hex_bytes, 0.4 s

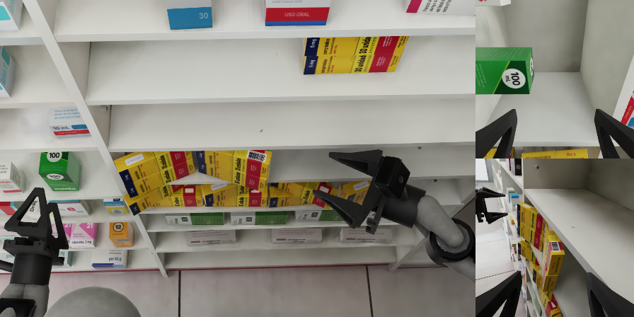R 132 802 321, -89 13 43, 42 -11 90, 59. L -309 899 314, 6 -1 100, 0 -100 -1, 70. Camera 810, 0 92 40, 100 0 0

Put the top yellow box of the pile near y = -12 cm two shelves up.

61079490086C8E18A37FF8008008008008008003B9
